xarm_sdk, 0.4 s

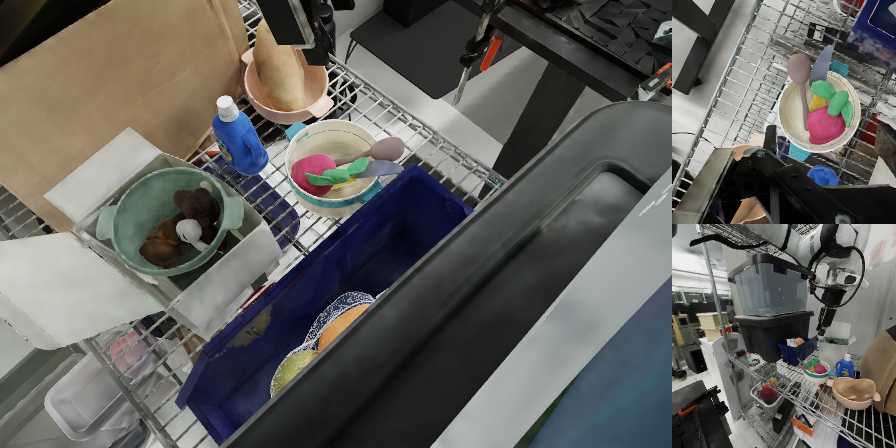R 711 -72 238, -14 23 -96, 86 52 0, 70. Camera 938 208 546, -28 -35 -89, -76 65 -1
arm.set_servo_cartesian([711.1, -72.2, 238.0, -179.8, -15.8, 121.2])
arm.set_gripper_position(703)

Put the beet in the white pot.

arm.set_servo_cartesian([713.3, -73.9, 238.1, -179.6, -15.2, 121.2])
arm.set_gripper_position(702)
